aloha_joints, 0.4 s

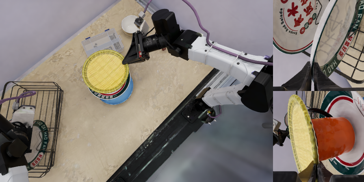R joints 4 80 57 -9 -43 59, 354 -142 235, 58 72 -38, -12 -38 -92, 5. L joints -6 96 88 -53 -26 44, 390 359 210, 48 39 -79, -53 -59 -61, 4. Camera 139 -1 767, 18 -16 -97, -69 -72 -1
[-0.112, 1.675, 1.537, -0.930, -0.452, 0.774, 0.04, 0.067, 1.390, 0.991, -0.149, -0.758, 1.029, 0.05]

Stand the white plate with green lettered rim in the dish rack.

[-0.110, 1.682, 1.533, -0.921, -0.428, 0.771, 0.00, 0.067, 1.390, 0.991, -0.149, -0.758, 1.029, 0.00]
